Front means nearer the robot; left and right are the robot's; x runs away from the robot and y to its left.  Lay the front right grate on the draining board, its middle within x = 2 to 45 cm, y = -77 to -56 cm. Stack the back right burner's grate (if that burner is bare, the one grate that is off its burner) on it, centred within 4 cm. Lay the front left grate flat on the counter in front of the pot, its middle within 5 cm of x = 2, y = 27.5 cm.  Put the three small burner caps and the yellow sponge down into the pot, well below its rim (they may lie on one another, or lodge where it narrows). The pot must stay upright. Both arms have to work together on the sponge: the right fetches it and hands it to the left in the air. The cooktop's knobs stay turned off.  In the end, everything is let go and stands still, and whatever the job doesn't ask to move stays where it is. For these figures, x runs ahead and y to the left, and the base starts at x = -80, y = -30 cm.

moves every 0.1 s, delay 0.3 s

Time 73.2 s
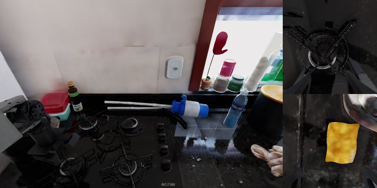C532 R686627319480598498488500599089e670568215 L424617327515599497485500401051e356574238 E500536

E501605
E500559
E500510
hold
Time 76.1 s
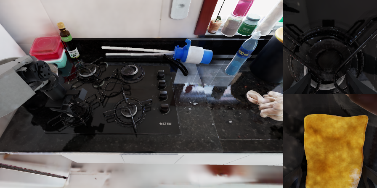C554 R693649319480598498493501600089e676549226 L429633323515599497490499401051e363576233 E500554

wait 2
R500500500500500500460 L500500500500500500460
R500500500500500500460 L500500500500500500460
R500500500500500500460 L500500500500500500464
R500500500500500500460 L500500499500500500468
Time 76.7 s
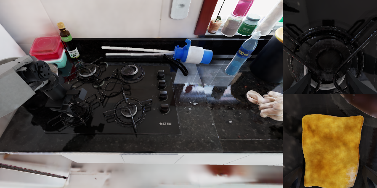C554 R693648320480598498493501600074e676549226 L429633323515599497490499401037e363576233 E500554

R500500500500500500460 L500500499500500500468
R500500500500500500460 L500499499500500500468
hold
hold
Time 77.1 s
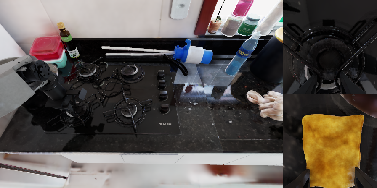C554 R693648320480598498493501600061e676549226 L429633324515599498490499401033e362576233 E500554

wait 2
R502486495 L501496500
R504480493 L503491500
R502475495e502540469 L502493500
R501475495e499550470 L501492502
R490477490500501505490e497552471 L503488501
R481473487499501506490e495550474 L504482500
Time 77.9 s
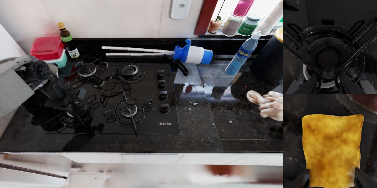C554 R695642319482598497492501600060e676554222 L429632323515599497490499401033e362576233 E500554

R471463496502501509490e495545477 L505479501
R457458500503501512490e495533482 L499471498
R450465500501501513490e497519488 L493463493
R455478499500500511490 L487472488501499501490
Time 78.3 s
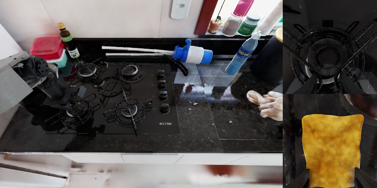C554 R691635315477597496493502600060e676565214 L430627323515599497490498401033e362574233 E500554

R464485497499499508490 L483486487
R469484498500500508490 L484497483
R469481500500500508490e501494496 L485501480499499500490
R468479501501500508490e502491497 L484500481
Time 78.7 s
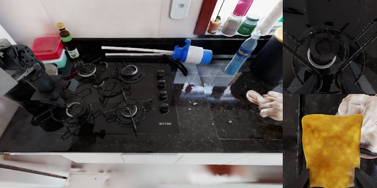C554 R673622315463593497494501600060e675571211 L426617319515599499491500400033e360567229 E500554

R467482498499500508490 L482499482
R466485497498500508490 L481499484500499501490
R468484498499500507490 L482500484
R469481499500500507490 L482500484
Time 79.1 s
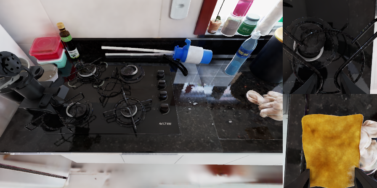C554 R661613316452588498494499600060e675572209 L420618312516599498492499400033e357557220 E500554

R468480500500500508490e501493499 L476500484499499501490
R468480500500500508490e502492499 L471500484
R465486498499500508490 L467500488
R464489496499499508490 L465500490
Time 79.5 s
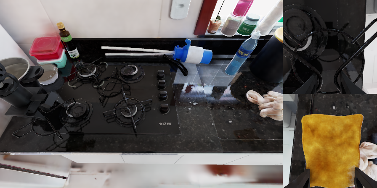C554 R649606316443582498495499600061e675571209 L413618305516599497492498400033e356546211 E500554

R466489497500499508490 L464501495
R466490498500500507490 L464501498
R465491498500500507490 L465502501
R465492498500500508490 L466503502
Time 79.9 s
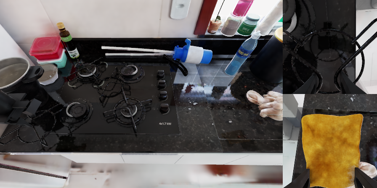C554 R635600315434575497495499600061e675570209 L401619300516599497492498400033e357538204 E500554

R465494497499500508490 L469509501
R465495497499500508490 L471515501
R467497497500500507490 L481521501
R472498497500500505490 L490523501
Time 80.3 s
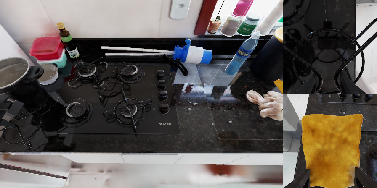C554 R621597315426568498496499600061e675571209 L388621301516599497492498400033e357535202 E500554

R477498497500499504490 L496520501
R487498498 L500512501
R489499499500500502490 L500509501
R489499500500500503490 L500509502
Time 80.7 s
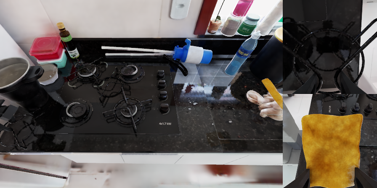C554 R609597313421561498496499600061e675571209 L381629300515599497494498400033e357536202 E500554

R488499499 L500510501
R490499499500500502490 L500510501
R490498499 L500508501
R491498499500500502490 L500508501
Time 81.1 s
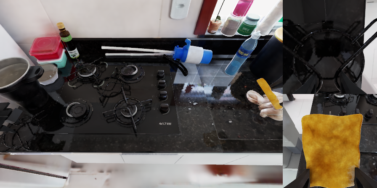C554 R605597313419559497496499600061e675571209 L382632300516599497493498400033e357537203 E500554

R492499499 L500507502
R492499499500500502490 L500507502
R494498499 L501504501
R497499499 L501502500
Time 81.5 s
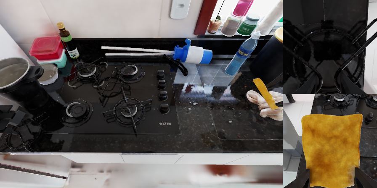C554 R602597313418557498496499600061e675570210 L382636300516599497493498400033e357539204 E500554

hold
hold
R487499499500500503490 L500501501501500501540
R475499498499500505490 L500501501500500500540
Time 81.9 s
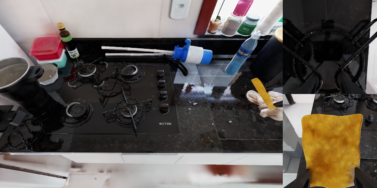C554 R601597313418556498496498600061e675570210 L382636301516599497493498400033e357539204 E500554

R469499496499499506490 L499500500500500500540
R469498497500499506490 L500501500500500500532
R471498498500499505490 L502486498500500499518
R473499497500499505490 L503470496500499499508
R480498498500499504490 L501469496
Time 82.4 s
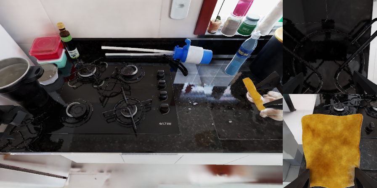C554 R590596313413549498498499600061e675567212 L382637301515599498493499400082e357538203 E500554

R480498497500499504490 L510470500501500495500
R477499498500500504490 L522474499500500489500
R479500497500499503490 L523481500500500490500
R477500496500499504490 L525484502500499489500
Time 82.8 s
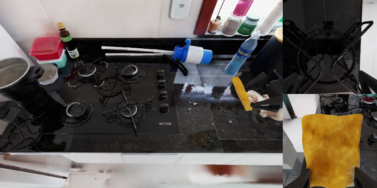C554 R581596312410543498498499600061e676563215 L383626300518598498494499400089e357535201 E500554

R473500497500500506490 L530486502500499486500
R468501495499499506490 L533486503500500485500
R468502495499499505490 L533487502500500485500
R468502495499499505490 L535488502500500485500
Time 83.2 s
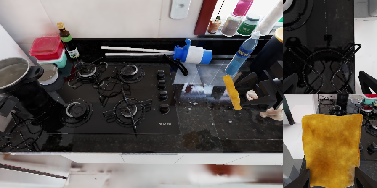C554 R571595312406535500498497600060e676556221 L394619300536593498496499400089e357535200 E500554

R468502494499498505490e492463533 L535488502500500485500
R468503494498498505490e490463537 L535487503500500485500
R466500496499499505490e487465539 L535487503500499485500
R465499496500499506490 L535487503500500485500
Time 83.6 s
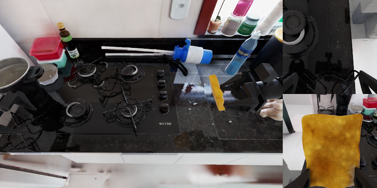C554 R558595311404526499499498600060e674545231 L408614301555583497496499400089e357537201 E500554

R466502493499498506490 L534486502500500484500
R468504493498499506490e480475541 L534487503500500484500e499505507
R469505494498499506490e477473542 L534487503500500485500
R466503494499498505490e474475545 L535489501499500485500
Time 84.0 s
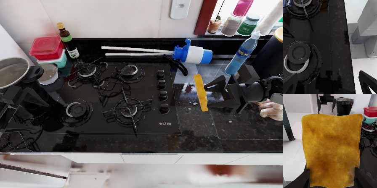C554 R545593310402518499498497600060e669533245 L422609302572569497497500400089e357539203 E500554

R462499495500498506490 L535489500499500485500
R464503493499498506490 L535488501500499485500
R467504493498499506490e473492539 L535487503500499484500
R469505494498500506490e471491538 L535486502500500484500
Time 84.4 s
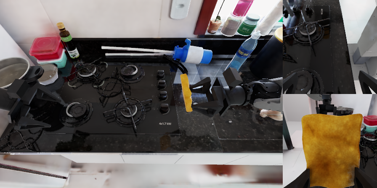C554 R532593309400509499498497600060e661527259 L436604303585552498498500400089e356543206 E500554

R466503493499499506490 L535487502500500485500
R464500493500498506490 L535487501500500485500
R468504493499498506490 L534486502500500484500
R467503494499499506490e445476543 L535487502500500484500
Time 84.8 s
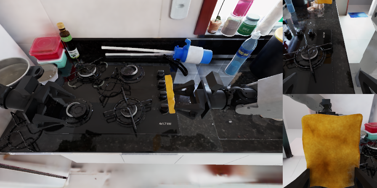C554 R519593308400498500500498600060e651524274 L450598304595532499499500400089e356548209 E500554

R461500495500499507490e452490535 L535487502499500484500
R461501495500499507490e464505525 L532490501499500486500
R470505494500498505490e479517514 L527495501500500488500
R481508495500499505490e491523506 L522497501501500490500
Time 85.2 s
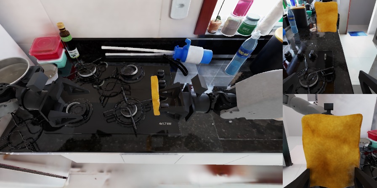C554 R508592307401490501501499600060e638521285 L463592304599510500500499400089e356556214 E500554

R491510499e497521502 L512501501501500494500
R491507498e496516502 L510501501501500496500
R490503498499499502490 L510498501500500495500
R490502498500499503490 L510496501500500495500
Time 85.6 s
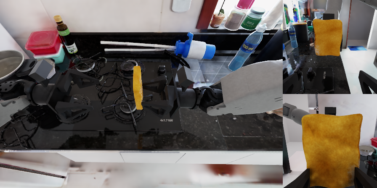C554 R500580310401484499499499600060e631514294 L473577309600497499499499400089e357555222 E500554

R491503498 L510497500500500496500
R493504499500500502490 L508499500501500496500
R493503499 L507499501500500496500
R492502498500500502490e497512502 L507497501500500496500
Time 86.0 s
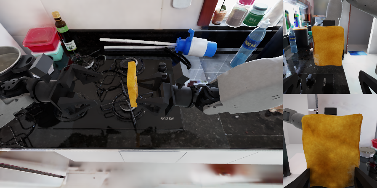C554 R494576308402482498498499600060e628514294 L475572308600491500500499400089e356557222 E500554

R493502498500500503490 L508499500500500497500
R496504498 L505500501
R499504499e498502501 L502502501
R500502499e498498501
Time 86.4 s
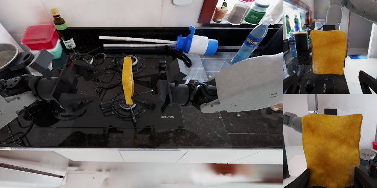C555 R490574306402480500500499600060e625515291 L475569306599486500500499400089e354560223 E500554

Re498497501
hold
L509499500
L519498499
